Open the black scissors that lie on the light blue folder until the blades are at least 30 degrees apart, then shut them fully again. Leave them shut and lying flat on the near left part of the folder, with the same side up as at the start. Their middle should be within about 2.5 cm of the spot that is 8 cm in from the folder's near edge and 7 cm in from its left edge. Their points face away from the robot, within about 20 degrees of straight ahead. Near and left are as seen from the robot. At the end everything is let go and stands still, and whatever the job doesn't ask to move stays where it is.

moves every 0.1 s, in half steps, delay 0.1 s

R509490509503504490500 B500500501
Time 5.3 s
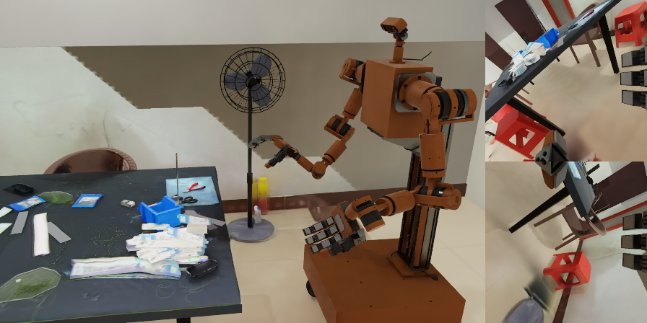C520 R534699812443579476528491404114e650661824 L577712608413526458457503590121e671659607 E500541

R512474518504508482500
R521464527505512474500 L504504502
R526462532508516469500
R530460534508518465500
R532458536509518461500
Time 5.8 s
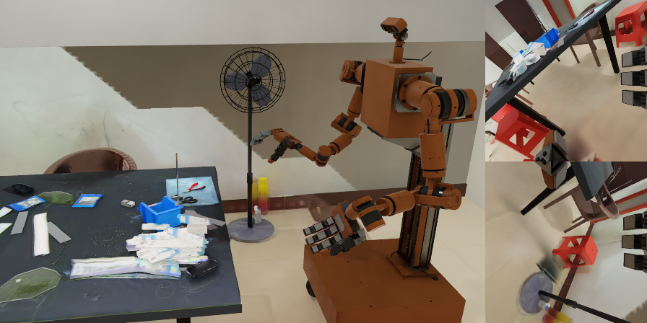C520 R540693818462592488513493401114e661660831 L577712608413526458457503590121e671659607 E500541

R534460536507520461500
R535464539509522461500
R534470536509520461500
R532474536507520461500
R528480534506518465500
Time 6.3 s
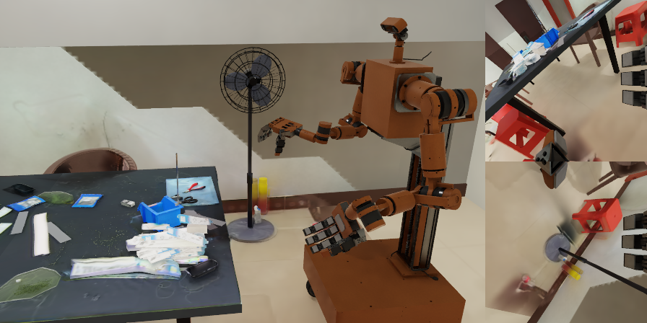C520 R552687829503600503491503400114e667659827 L577712608413526458457503590121e671659607 E500541

R525486529506516470500
R517488524505514476500
R513490522504512480500
R503490510503506490500
R494492503
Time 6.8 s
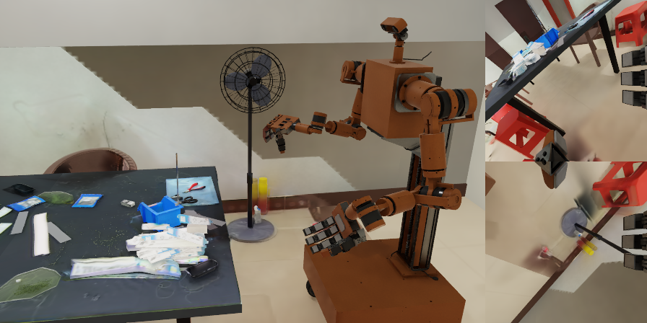C520 R559685836529595506480512403114e662660819 L577712608413526458457503590121e671659607 E500541

R494492503
R496492501
R494492501
R494492503
R498494502
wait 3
B504502505
B509505510
B513507514
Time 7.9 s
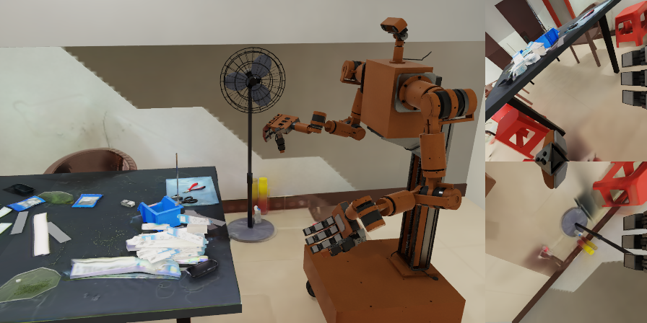C520 R558684836529595506480512403114e661660818 L577712608413526457457503590121e671659607 E500541

B516509517
B517510519
B517510520
B517510520
B517510520
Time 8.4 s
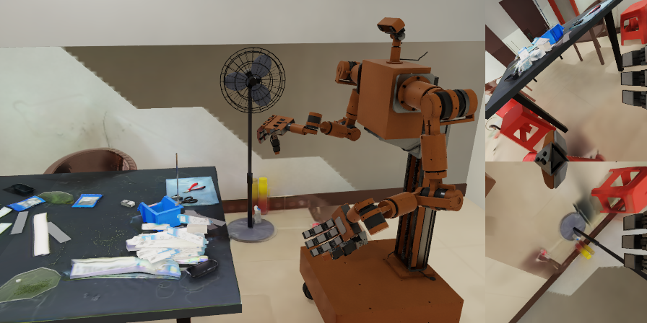C520 R549684828529595507484512402114e653660815 L577712601415526454454503588121e671659604 E500541

B517510520
B517510520
B517510520
B517510521
B517509521
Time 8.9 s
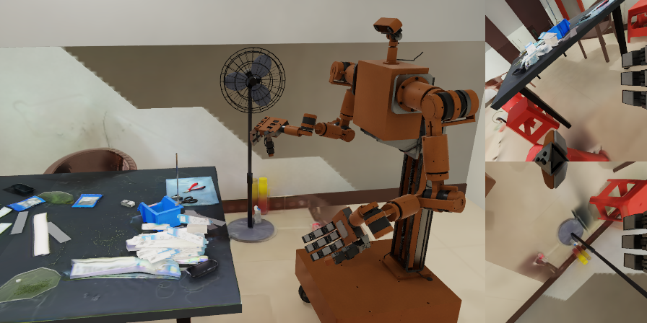C520 R540684819529595508488512401114e644660810 L577712593417526451450503586121e671659600 E500541

B517509521
B517509521
B517510520
B518510520
B518510520
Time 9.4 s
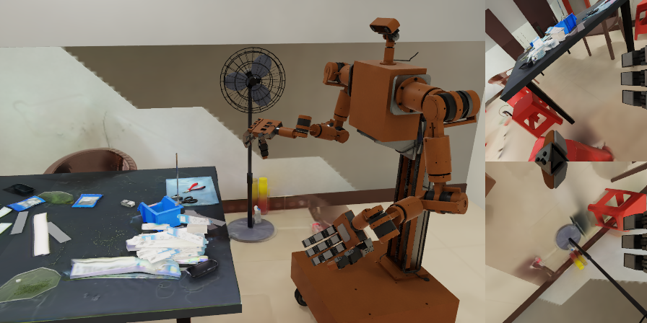C520 R530684809528595510493512401114e635660805 L578712586419526447446503584121e671659597 E500541

B518510520
B517510520
B517510520
B517510520
B517510521
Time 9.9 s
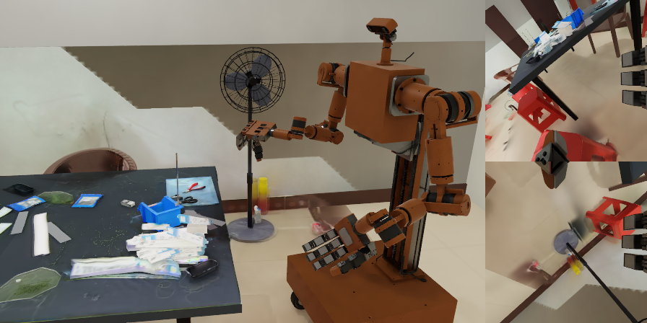C520 R522684799528595511497512401114e626660800 L579712578421526444442503582121e671659593 E500541

B517510521
B517510521
B518510520
B518509520
B518509520
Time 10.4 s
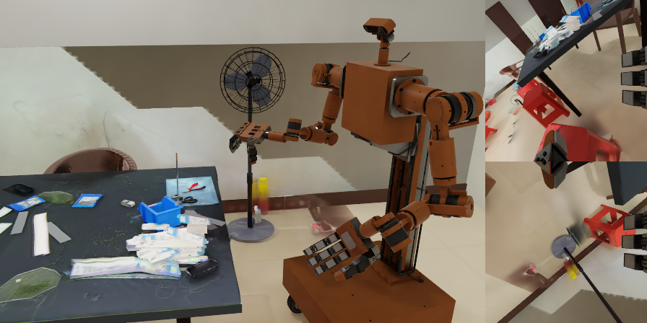C520 R513684789528595512501512401114e618660794 L580712570424526440439503579121e672659589 E500541

B518509520
B517510520
B517510521
B517510521
B517510520
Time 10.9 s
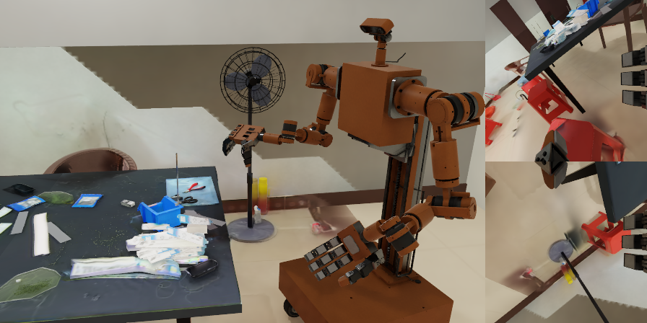C520 R505684778527595513506512401114e610660787 L581712562427526437435503576121e672659586 E500541

B517510520
B518510520
B518509520
B518509520
B518509520
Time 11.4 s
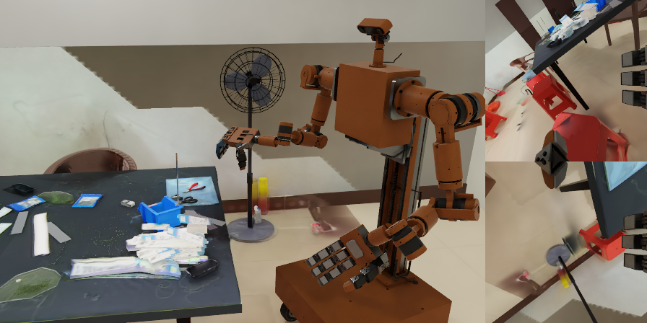C520 R498684767526595514510512401114e602660781 L583712555430526434432503573121e673659582 E500541

B517510521
B517510521
B517510521
B517510520
B518509520
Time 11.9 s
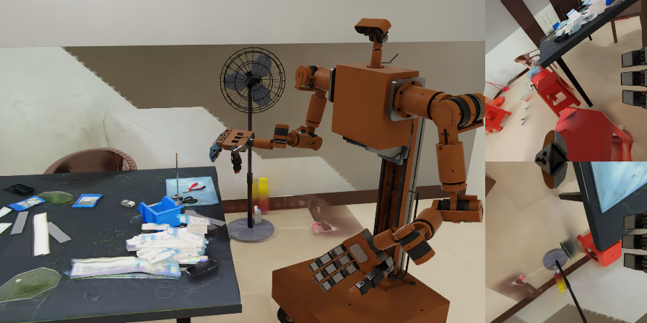C520 R491684755526595515514512402114e594660774 L586712547433526431429503570121e674659578 E500541

B518509520
B518509520
B518510520
B517510520
B517510521
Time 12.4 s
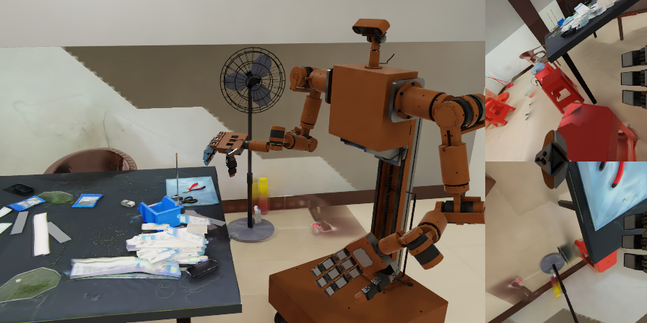C520 R484684743525595517519512402114e587660767 L588712540436526428426503567121e675659575 E500541

B517509521
B518509520
B518509520
B518510520
B518510520
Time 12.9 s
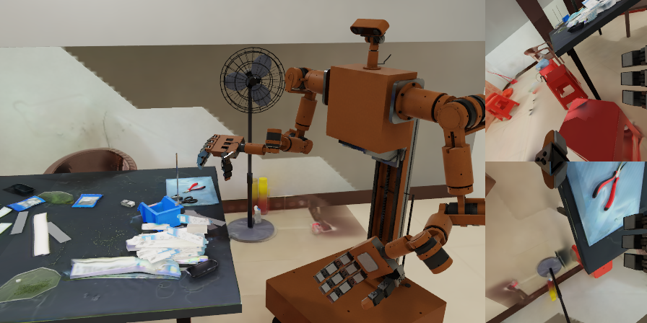C520 R479684731524595518523512403114e580660759 L591712532439526425423503564121e677659571 E500541

B518510521
B518509521
B517509521
B517509520
B517509520
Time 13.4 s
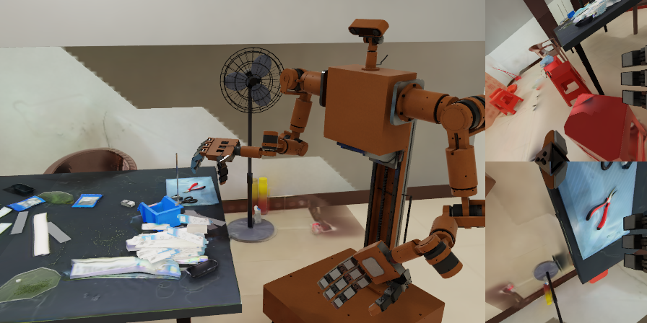C520 R473684719523595519527512404114e573660751 L594712525442526423420503560121e678659568 E500541

B518509520
B518510520
B518510520
B518510520
B518509521
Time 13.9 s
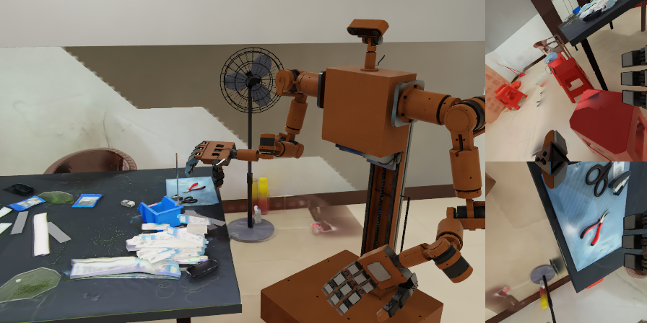C520 R468684706523595520531512406114e567660743 L598712518446526420418503557121e680659564 E500541

B518509521
B513507515
B509505510
B505502506
hold
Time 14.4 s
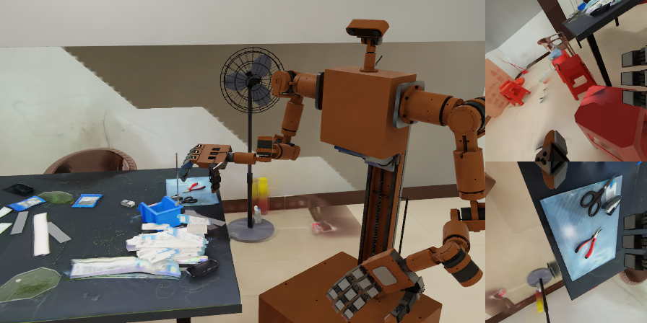C520 R465684696522595521535512407114e562660736 L601712512449526418416503554121e681659561 E500541

hold
hold
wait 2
R482508506500500500479
R467514512500500500479
R455522517500500500482
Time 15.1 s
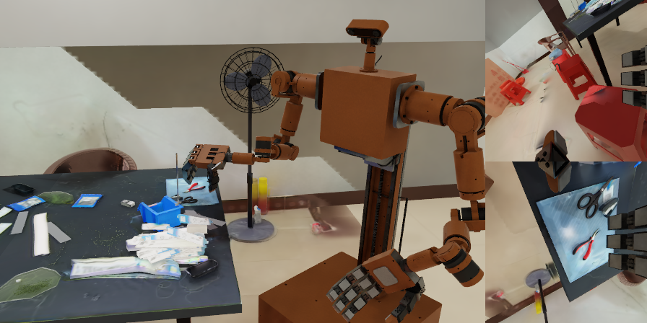C520 R462685696521595521535512407093e560660736 L602712512449526418416503554121e681659561 E500541

R448526520499500502479
R448530520500500500482
R448532520500498500479
R455534517500498500481
R460532517500500500478
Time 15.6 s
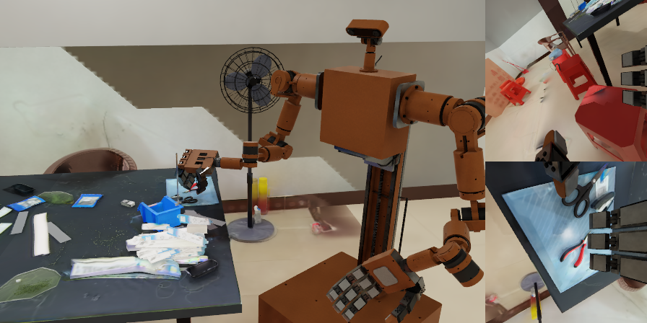C520 R449693701521596520536512407041e553660739 L602712512449526418416503554121e681659561 E500541

R471528513500500500496
R478524508500500500495
R489512504
hold
hold
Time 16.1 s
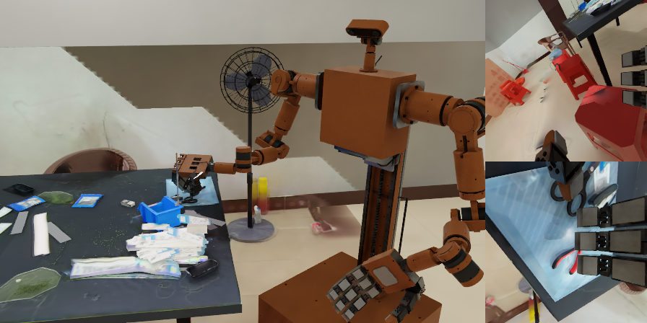C520 R443699703521596520535511407025e549659740 L602712512449526418416503554121e681659561 E500541

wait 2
R498512499
R497524497501502498500
R498522499
R500516497
R500512500
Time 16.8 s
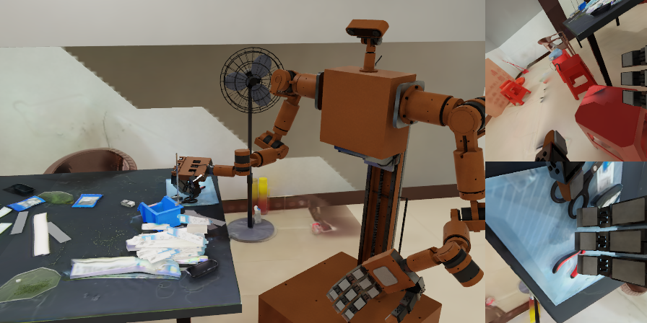C520 R442702703522596520535511407025e548659739 L602712512449526418416503554121e681659561 E500541

R500512500
R507506498505504497507
R514502496509506495507
R516500490508508494509
R517498488510508490510
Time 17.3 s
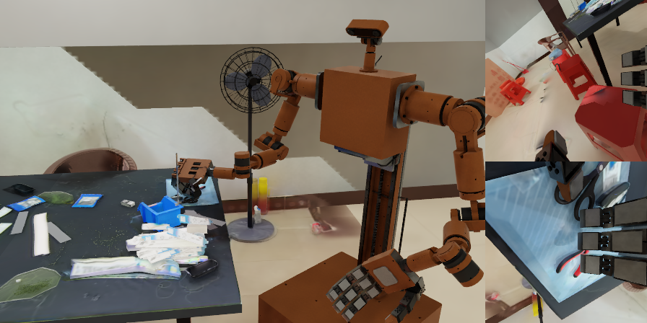C520 R444703702524594524532515407035e548659735 L602712512449526418416503554121e681659561 E500541

R517496488510510488511
R517494488507512488511
R514494489506512489509
R511494486506510489509
R513496493507510488500
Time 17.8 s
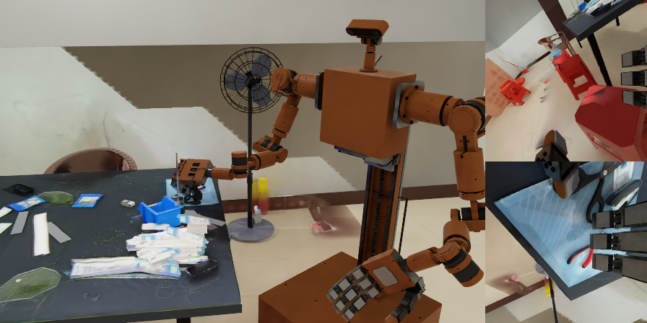C520 R448702700537588529525521405057e545659723 L602712512449526418416503554121e681659561 E500541

R517498498509510486505
R526498500508512484508
R536496501510516482500
R539496503508518484500
R540498504506520487500
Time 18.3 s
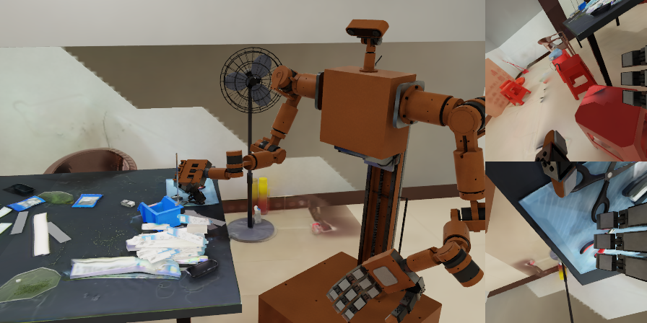C520 R455701700553579531517526405065e543656713 L602712512449526418416503554121e681659561 E500541

R538500510502520494500
R535500513500518500500
R532500521500516500500
R528500523500516500500
R524502525500516500500
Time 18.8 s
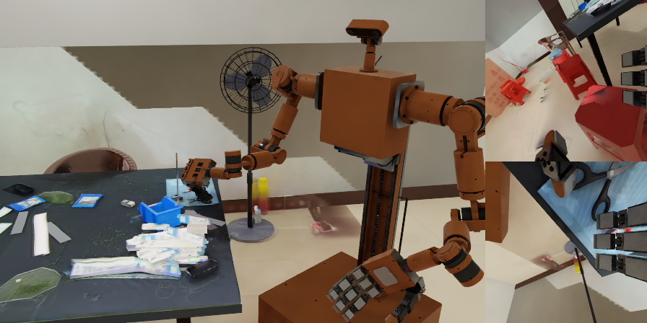C520 R464700704561576523501527404064e542655709 L602712512449526418416503553121e681659562 E500541

R519500524500512500500
R513500516500508500500
R508502509500506500500
R503498505498502509500
R502494504496500515500
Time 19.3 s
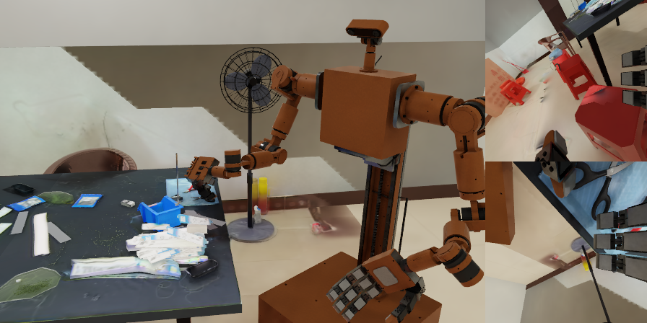C520 R468700708561577517493527404065e544656710 L602712512449526418416503553121e681659562 E500541

R499498504493498531500
R498500506489498545500
R499504507489496548495
R499506507492496551495
R499506507496496536500
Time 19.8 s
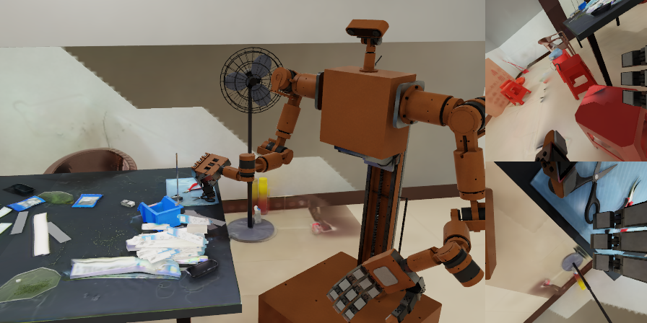C520 R467700708528595509487513402059e552659718 L602712512449526418416503553121e682659562 E500541

R501506506498498524500
R500504503498500512500
hold
hold
hold
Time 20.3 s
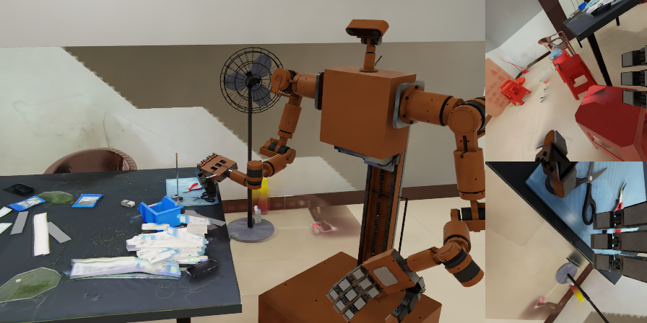C520 R467701709513599507486509401059e555660722 L602712512449526418416503553121e681659562 E500541

R501502498
R503502497497500500500
R503500497
R502500494
R502502494497500500500
R504502495
hold
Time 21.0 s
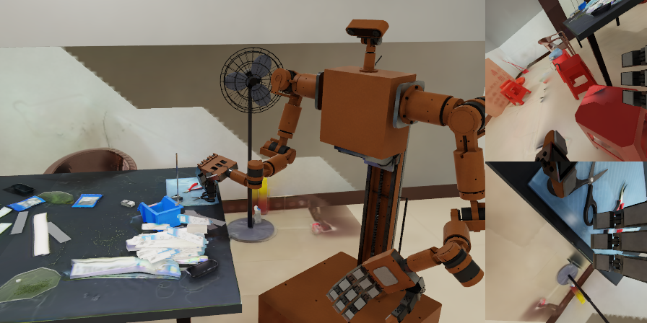C520 R467701709513599506486508401059e556660722 L602712512449526418416503553121e681659562 E500541

R500504500
R500506500
R501506498
R500504500
R500504500
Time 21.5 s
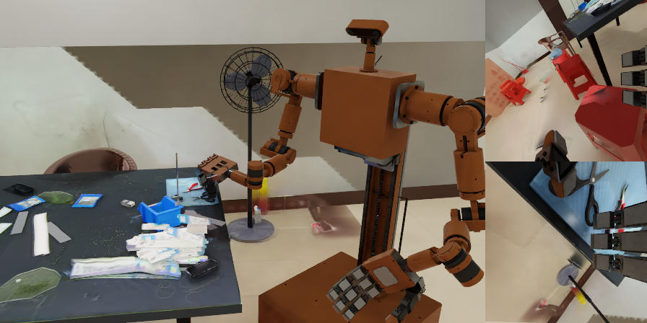C520 R467702708513599505486507401059e556660722 L602712512449526418416503553121e681659562 E500541

R500506500
R500506500
R501506498
R501506498
R500500500
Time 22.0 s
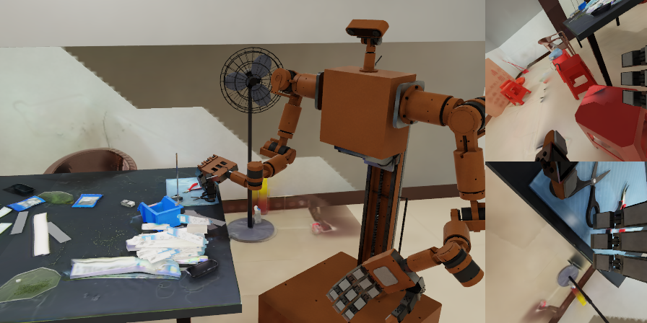C520 R467703708512599505486507401059e556660722 L602712512449526418416503553121e681659562 E500541

R500500500
hold
hold
R502506501
R499510504
R498508506501498498489
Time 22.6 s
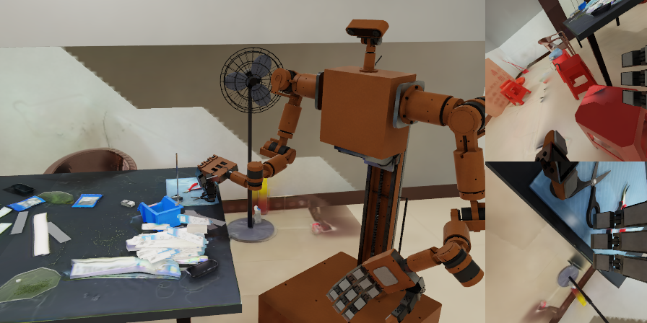C520 R467703708512599505486506401059e556660722 L602712512449526418416503553121e681659562 E500541

R498506509504496498489
R493508515504492498493
R493506512503488497490
R492506509501482496493
R490508510498476496492
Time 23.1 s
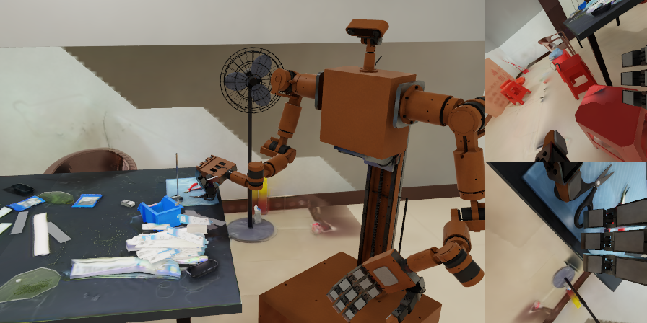C520 R465704710513599507494508401033e557660728 L602712512449526418415503553121e682659562 E500541

R490510510495470496495
R489508507493466496493
R495506506495480496500
R501506506
R502504501
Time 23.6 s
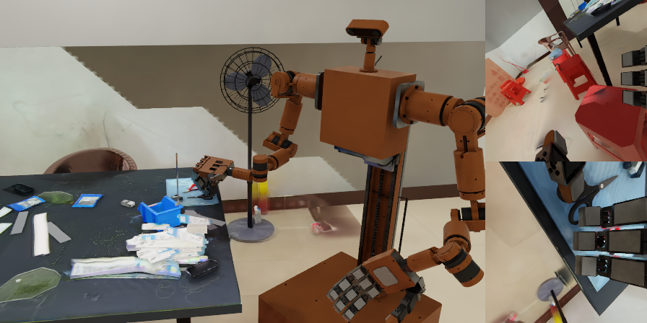C520 R462705712513599506516504401022e560660744 L602712512449526418416503553121e681659561 E500541

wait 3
R503504500
hold
R502498501
R502492501
R502482501
R502474501
R500466500500500500510
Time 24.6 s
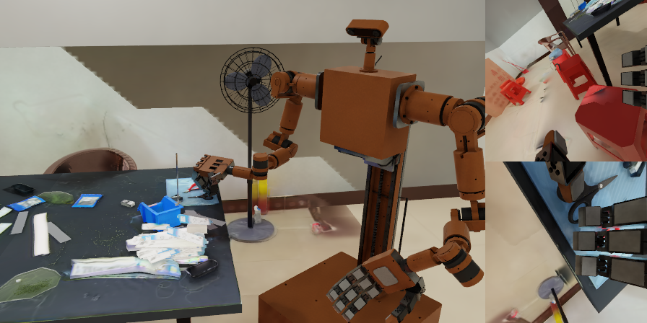C520 R463703712515599507516504401021e560659744 L602712512449526418416503553121e681659561 E500541

R501460498500500500510
R508452499500500500520
R516446500499500502521
R526448500499500502522
R534452499500500500518
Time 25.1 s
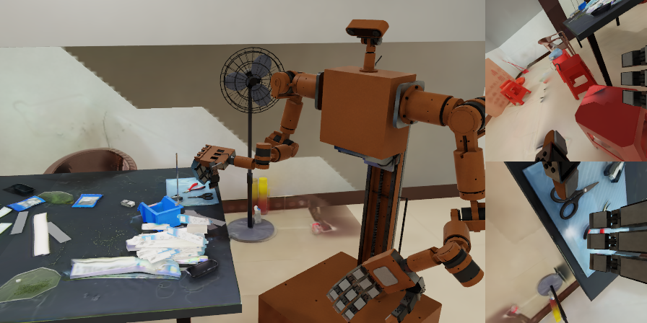C520 R466690712515599507516505401058e562659745 L602712512449526418416503553121e681659561 E500541

R540460499498500499522
R545470498498500499519
R544482500500500500531
R538488500500500500527
R520494501500500500507
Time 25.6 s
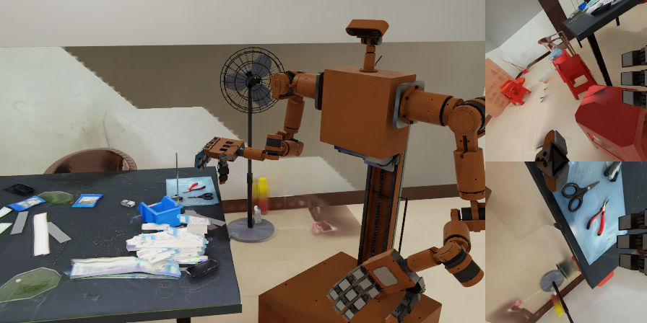C520 R476681712515599507516505401111e568658747 L602712512449526418416503553121e681659561 E500541

R506500499
hold
hold
hold
hold
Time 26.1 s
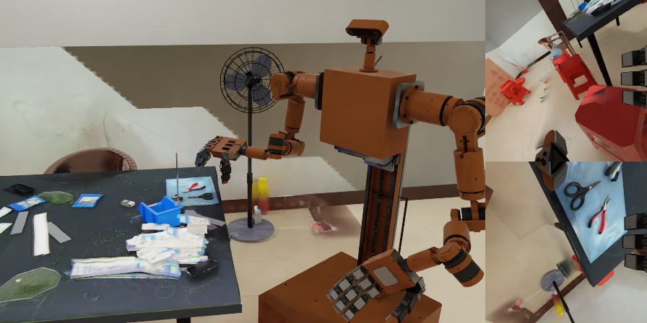C520 R478681712515599507516504401114e569658747 L602712512449526418416503553121e681659561 E500541

hold
hold
hold
hold
hold
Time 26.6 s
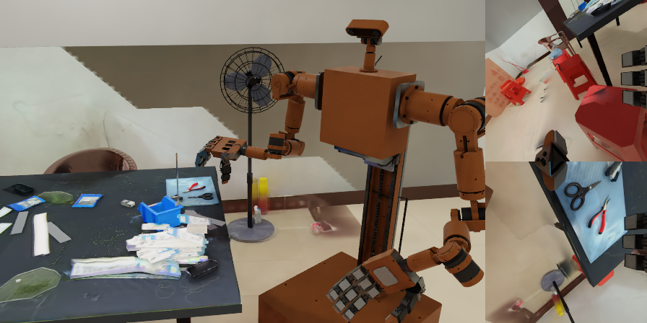C520 R478681712515599507516504401114e569658747 L602712512449526418416503553121e681659561 E500541

hold
hold
hold
hold
